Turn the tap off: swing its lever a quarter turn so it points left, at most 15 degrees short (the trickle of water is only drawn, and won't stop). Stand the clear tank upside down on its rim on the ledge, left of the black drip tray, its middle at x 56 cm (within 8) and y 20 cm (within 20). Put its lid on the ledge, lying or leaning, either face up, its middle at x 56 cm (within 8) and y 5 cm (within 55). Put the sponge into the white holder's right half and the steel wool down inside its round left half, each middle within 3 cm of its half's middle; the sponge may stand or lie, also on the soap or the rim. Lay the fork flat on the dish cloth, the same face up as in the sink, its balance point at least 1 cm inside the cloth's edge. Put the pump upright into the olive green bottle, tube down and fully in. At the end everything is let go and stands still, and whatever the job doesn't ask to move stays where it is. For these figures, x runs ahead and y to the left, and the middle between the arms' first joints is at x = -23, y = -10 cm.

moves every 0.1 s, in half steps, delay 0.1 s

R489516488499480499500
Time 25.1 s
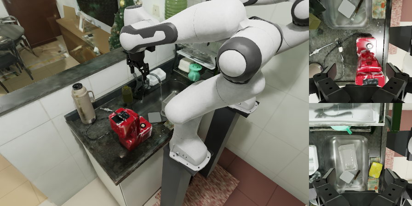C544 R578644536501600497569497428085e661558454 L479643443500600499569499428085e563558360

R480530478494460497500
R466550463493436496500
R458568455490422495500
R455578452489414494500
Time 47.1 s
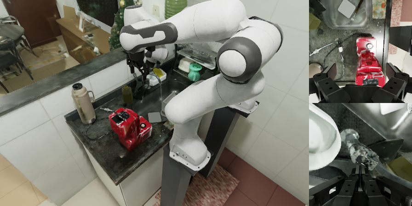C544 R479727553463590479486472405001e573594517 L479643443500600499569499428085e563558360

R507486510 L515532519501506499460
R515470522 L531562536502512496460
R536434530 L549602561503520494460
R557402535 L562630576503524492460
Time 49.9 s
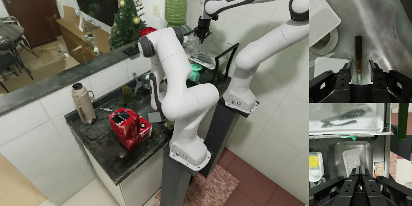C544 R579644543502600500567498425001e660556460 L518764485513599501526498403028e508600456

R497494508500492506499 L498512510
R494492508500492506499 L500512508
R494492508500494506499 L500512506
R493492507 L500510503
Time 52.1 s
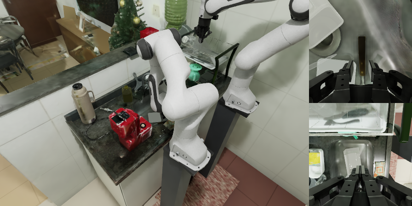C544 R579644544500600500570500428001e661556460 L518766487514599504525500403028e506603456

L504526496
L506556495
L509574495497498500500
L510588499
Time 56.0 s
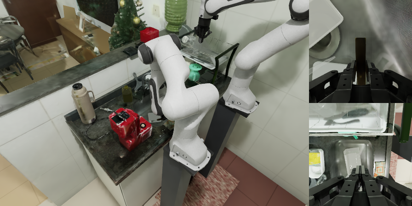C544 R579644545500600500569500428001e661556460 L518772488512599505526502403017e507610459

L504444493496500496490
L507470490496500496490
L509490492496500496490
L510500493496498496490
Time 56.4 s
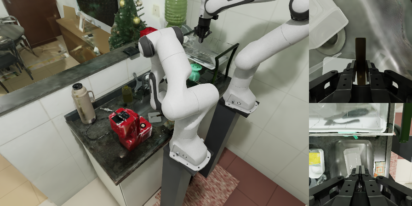C544 R579644545500600500569500428001e661556460 L517763488512599505525502403017e508600456

L509502497496498496490
L507502499
L504502502
L503500506
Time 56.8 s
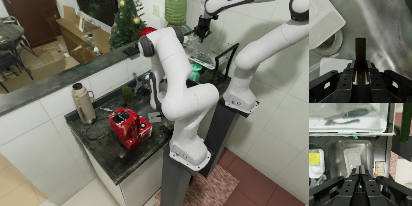C544 R579644545500600500569500428001e661556460 L518763487513599503526500403017e508600456

L501500507
L498500507
L497502506
L497502503
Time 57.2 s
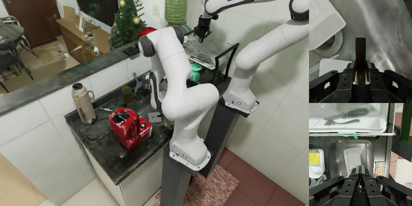C544 R579644545500600500569500428001e661556460 L519763488513599503527499404017e508600456

hold
hold
hold
hold
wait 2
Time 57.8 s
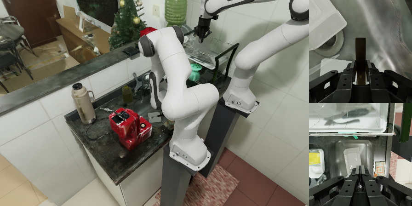C544 R579644544500600500569500428001e661556460 L518763488513599503526499404017e508599456

hold
hold
hold
hold
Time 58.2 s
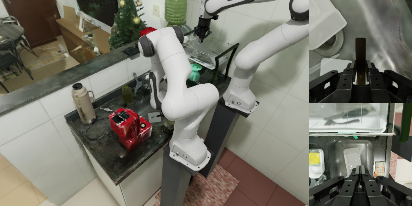C544 R579644544500600499569500428001e661556460 L518763488514599503526499403017e508599455

L507462502500488500490
L513422505500476500490
L537378501500462500490
L558342492500452500490
L601352471499450501490
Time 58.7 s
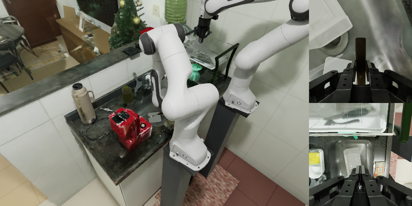C544 R579644544500600499569500428001e661556460 L520756490514599505537500407017e511594454

L632376451497452503490
L648412439496456504490
L647438434497460506490
L617462446501466507490
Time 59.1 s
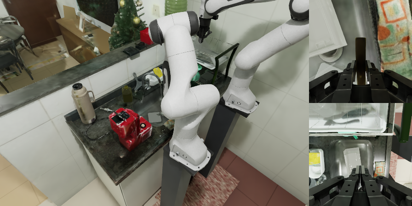C544 R579644544500600499569500428001e661556460 L540740486515599507556497417017e522580448

L589476458501472507490
L552496471503478506490
L529510481503482506490
L512526489503486506490
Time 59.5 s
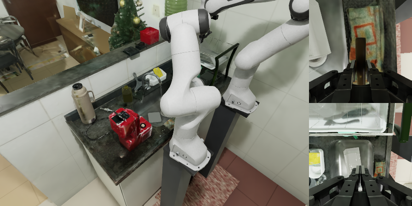C544 R579644544500600499569500428001e661556460 L556737480513599507565497424017e532578448

L505540490503490506490
L504548493503492506490
L509552497503492503490
L510540505503494503490
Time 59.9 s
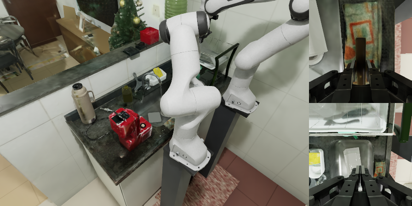C544 R579644544500600499569500428001e661556460 L557741478512599507567497426017e532582451

L508528509504494502490
L505514512506496503490
L502508511506496503490
L501504510506496503490
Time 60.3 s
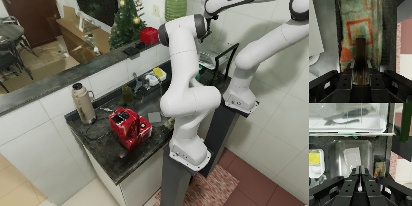C544 R579643544500600499569500428001e661556460 L558745478512599507568497426017e531586454

L501504507506496503490
L501504504
L501504501
hold
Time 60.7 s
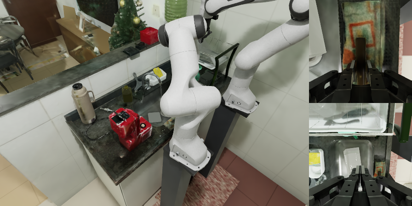C544 R579643544500600499569500428001e661556460 L558745479511599509569499427017e531587455

hold
hold
L494500500
L494500500
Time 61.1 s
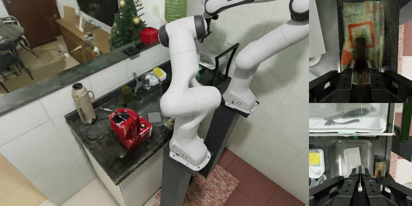C544 R579643544500600499569500428001e661556460 L558745479510599509569499428017e531587455

hold
hold
hold
hold
L500498500500500500525
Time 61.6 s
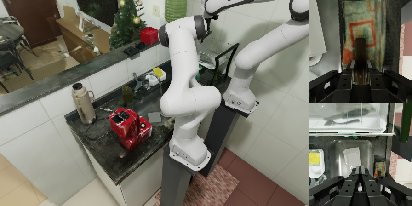C544 R579643544500600499569500428001e661556460 L558745479510599509569500428017e531587455

L500498500500500500525
L500498500500500500524
L500496500500500500516
L500458500500500500507
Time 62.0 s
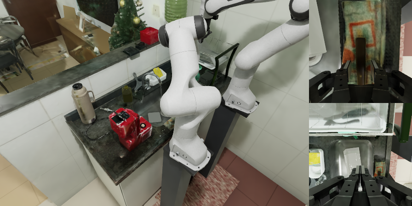C544 R579644544500600499569500428001e661556460 L558745479510599509569500428038e532587455

L500420500
L463398496500480497500
L425388490499460496500
L380396480497438491500
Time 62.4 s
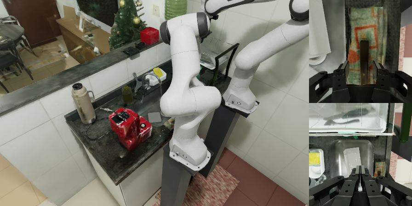C544 R579644544500600499569500428001e661556460 L556739481510599511572501431041e531581450

L350410473496426490500
L335424470495418488500
L335430470496416487500
L351436478496414487500
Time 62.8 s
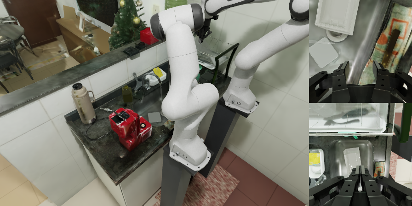C544 R579644544500600499569500428001e661556460 L534727480508599515592498462041e522570438

L365438484499414487500
L383446497499414487500
L395454510500416489500
L407464526502414487500
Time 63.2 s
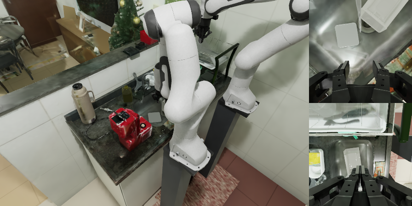C544 R579644544500600499569500428001e661556460 L511720479505598517600494505041e517564428

L417472539502414487500
L428480548503414486500
L434488556503414486500
L441494560503414486500
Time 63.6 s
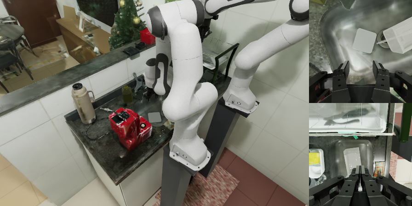C544 R579644544500600499569500428001e661556460 L496717483500598519588491547041e520562427

L441502563501414486500
L444510566501414486500
L444518569499414487500
L442524570499414487500
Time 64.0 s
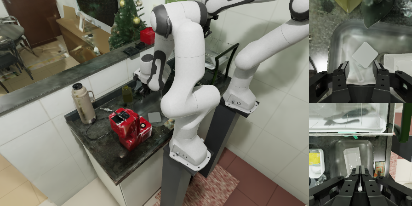C544 R579644544500600499569500428001e661556460 L486714492496598521558485580041e524564430

L442526570499414487500
L439530579499414487500
L436532584499414487500
L433538604498420489500
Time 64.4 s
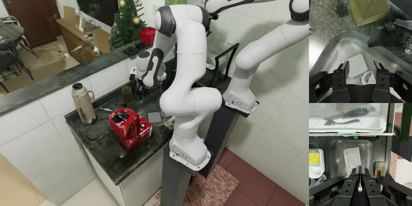C544 R579644544500600499569500428001e661556460 L478715502492598519517482597041e528569438

L431546622498424489500
L440552629496448493500
L450558628496470496500
L464556605496486498500
